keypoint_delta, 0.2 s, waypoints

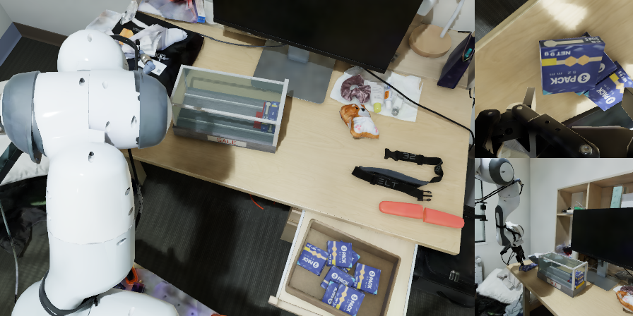R -350 1047 629, 18 93 34, -61 -17 78, 88. Camera 1122, 0 90 43, 100 0 0

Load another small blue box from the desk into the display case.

R501518502499500500499500500
